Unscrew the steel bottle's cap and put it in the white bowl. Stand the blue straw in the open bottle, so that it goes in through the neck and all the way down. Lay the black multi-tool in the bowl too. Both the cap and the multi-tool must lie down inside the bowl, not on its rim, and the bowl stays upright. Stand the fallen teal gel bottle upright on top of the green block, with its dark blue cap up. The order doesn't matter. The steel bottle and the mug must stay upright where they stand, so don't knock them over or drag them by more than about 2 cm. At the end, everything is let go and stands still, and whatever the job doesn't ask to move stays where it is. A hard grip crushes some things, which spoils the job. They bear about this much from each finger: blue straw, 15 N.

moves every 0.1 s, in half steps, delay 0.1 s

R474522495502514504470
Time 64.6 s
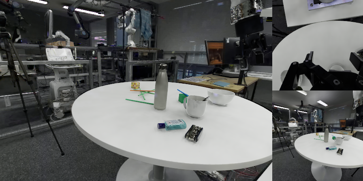C515 R610511376528596492411522459088e659411289

R450544489504528508470
R410578478505550514473
R385604471508566516483
R369620466509576517493
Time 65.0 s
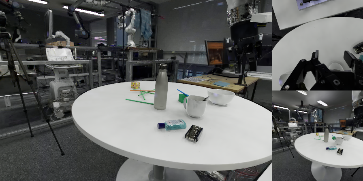C515 R602517375521597491405518474062e656410292

R365626465510580516500
R362626465513582515500
R362626465515584514500
R372616466514580511500
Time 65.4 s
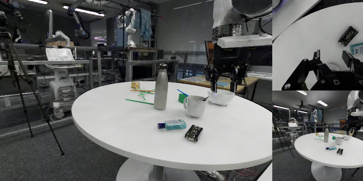C515 R582535371508599493401509513059e647407302

R382608466513574510500
R407588473508560509500
R427568483506546505500
R454540497503530502500
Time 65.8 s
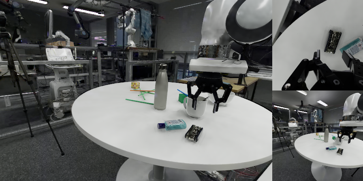C515 R565550365501600499412501547059e636406314

R471520505502518501500
R483506509500510500500
R490500510
R494498508
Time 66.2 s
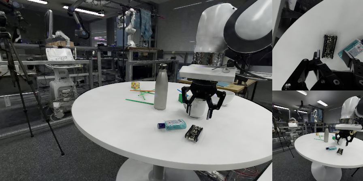C515 R561554365500600500416500555059e631407320

R496498505
hold
hold
hold
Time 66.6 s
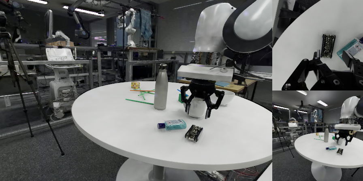C515 R561553365500600500417500556059e631407321

hold
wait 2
R498522499500504500500
R498544499500508500500
R497580498499510502500
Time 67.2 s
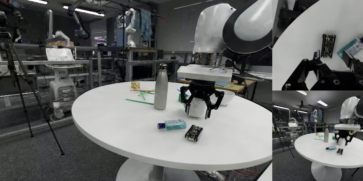C515 R561554366501600501417500556059e630408323

R492608497498510503500
R494608495495508503500
R492598494495506503500
R488568493495504503500
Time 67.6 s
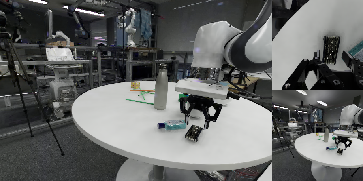C515 R562567366501600502420500560059e625411335

R485542493
R485520493
R488506496
R491500498
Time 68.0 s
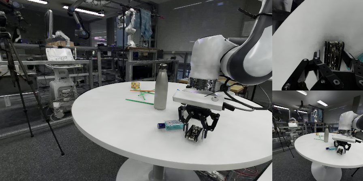C515 R561574366501600499421502561059e620415344

R494498498
R497500498
hold
hold
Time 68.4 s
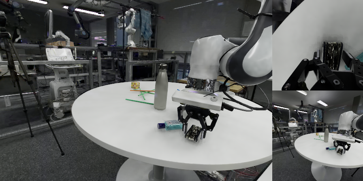C515 R560574366501600499421501561059e620416344

R501500496
R502500497
R504500498
R506500499
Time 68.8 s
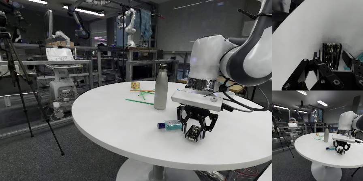C515 R559574365500600500421500561059e619416343

R504500498
hold
hold
hold
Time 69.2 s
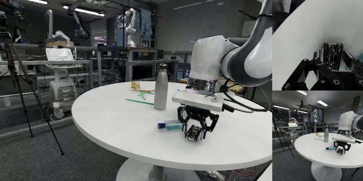C515 R560574365500600500421500561059e619416343

hold
R502496501500500500460
R502496501500500500460
R502496501500500500460
R502496501500500500460
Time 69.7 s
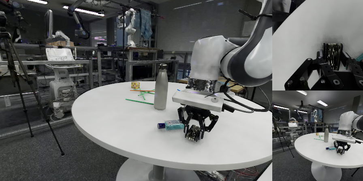C515 R560574365500600500421500561045e619416343

R502496501500500500460
R502496501500500500460
R502496501500500500460
R502496501
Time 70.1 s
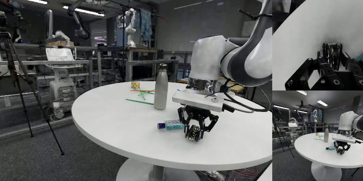C515 R560574365500600500421500561044e620415343

R500472500
R500448500
R526416513
R554392525501494498490
R599390542502492497490
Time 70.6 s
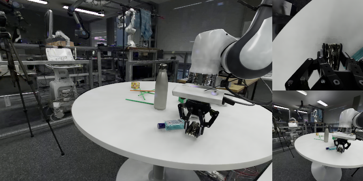C515 R560568365498600498421500562044e624412337

R632396552505488497490
R649404556504488498490
R655410555503488500490
R651412557500488500490
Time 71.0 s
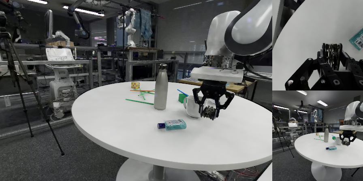C515 R578555373500600497419501559044e635407317

R645414558500488500490
R635422568499488502490
R628430580498486503490
R622446601497484500490
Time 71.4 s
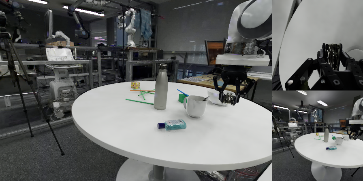C515 R600544383500600498417501556044e644407302

R615460616496484499490
R602474633493484499490
R588486647490486500490
R577502662490486500490
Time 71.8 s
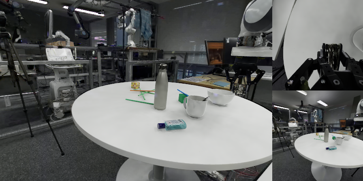C515 R618537398499600499414500551044e645407303

R571516672488486499490
R563532679487486497490
R558540685487486497490
R553550689487486497490
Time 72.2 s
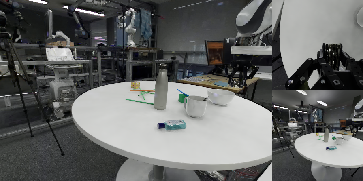C515 R629536419499600498412500547044e644406322

R549554691487486497490
R543556679487486497490
R540558666488488499490
R532552637490490497490
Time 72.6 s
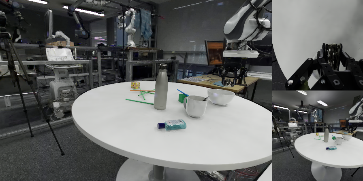C515 R635541443499600495409501542044e645411345

R528546611491490495490
R520534574491492495490
R514524547494494495490
R513518528494494495490
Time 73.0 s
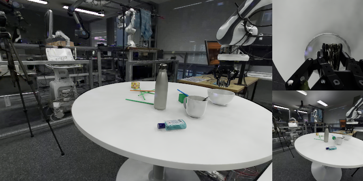C515 R638545456498600494408501540044e645418358

R515514517495496496490
R514514511495496496490
R514514511495496496490
R513514510495496496490
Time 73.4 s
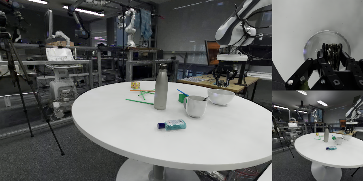C515 R638546458499600493408502539044e645419360

R508512509
R502508507
R499504504
hold
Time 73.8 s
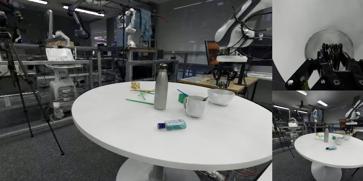C515 R640548459500600491408504538044e645420363

R497496498
R498496496
R498496496
R499496494
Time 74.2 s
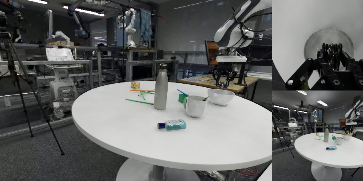C515 R639548460500600491407504538044e645421363

R501496496
R501496496
R501496496
R501496496
R501514493
R502532491
R503562492
R504588495
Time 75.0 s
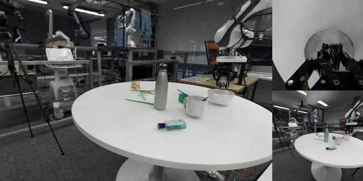C515 R640549459501600490407504538044e645421364

R502608501
R501616506
R498596509
R500574510
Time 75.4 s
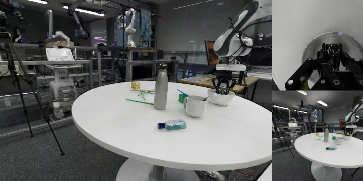C515 R640561457501599489408505538044e645425368

R499548512
R499530514
R499518514
R499514514
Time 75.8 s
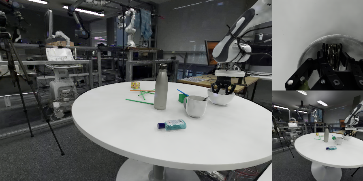C515 R640567457501599489408505538044e645428372

R499514514
R499514514
R499514514
R499512512
R501510508
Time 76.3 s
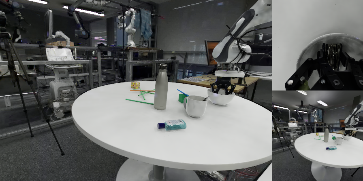C515 R640568458501600490408504538044e645428372

R501506506
R499502504
hold
hold
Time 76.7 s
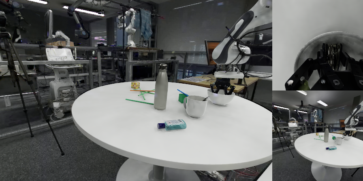C515 R640569459500600491408504538044e645429373

hold
hold
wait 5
R500498497500500500514
R500498497500500500510
